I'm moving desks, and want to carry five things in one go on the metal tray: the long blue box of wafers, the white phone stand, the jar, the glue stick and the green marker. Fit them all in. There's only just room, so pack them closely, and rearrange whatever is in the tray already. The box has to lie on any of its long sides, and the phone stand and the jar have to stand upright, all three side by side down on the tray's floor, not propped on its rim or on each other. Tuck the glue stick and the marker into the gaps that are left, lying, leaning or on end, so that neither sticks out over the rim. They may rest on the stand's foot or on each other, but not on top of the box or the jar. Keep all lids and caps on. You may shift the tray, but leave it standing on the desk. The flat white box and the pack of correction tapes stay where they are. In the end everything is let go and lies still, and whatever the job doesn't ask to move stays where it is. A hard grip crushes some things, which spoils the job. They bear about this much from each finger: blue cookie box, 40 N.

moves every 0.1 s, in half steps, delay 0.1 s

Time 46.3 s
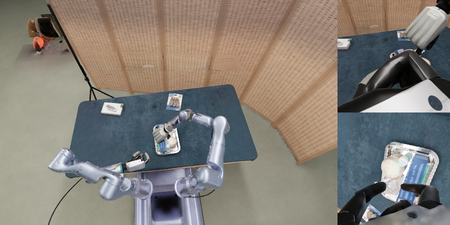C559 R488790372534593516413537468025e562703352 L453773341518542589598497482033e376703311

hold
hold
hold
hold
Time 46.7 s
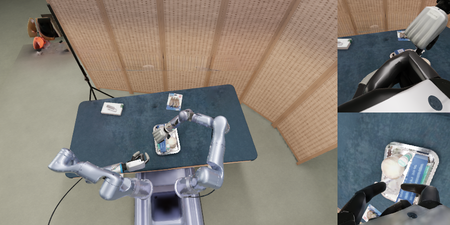C559 R488790372534593516413537468025e562703352 L453773341518542589598497482033e376703311

done
